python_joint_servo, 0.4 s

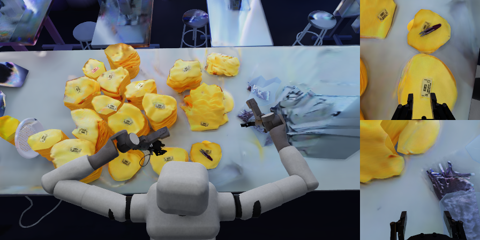R joints 68 70 -77 -81 64 49 19, 527 -415 100, 45 17 -88, 37 -93 1, 65. L joints -88 72 86 -133 -72 55 -22, 321 96 215, 18 -55 -82, -95 -31 0, 29. Camera -110 5 1309, 48 0 -88, -1 -100 -1
right.servo_j([1.184, 1.230, -1.352, -1.412, 1.111, 0.852, 0.333])
right.gripper.move(0.065)
left.servo_j([-1.542, 1.255, 1.497, -2.315, -1.263, 0.967, -0.384])
left.gripper.move(0.029)

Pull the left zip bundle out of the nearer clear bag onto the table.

right.servo_j([1.195, 1.123, -1.300, -1.125, 1.000, 0.833, 0.468])
right.gripper.move(0.070)
left.gripper.move(0.030)
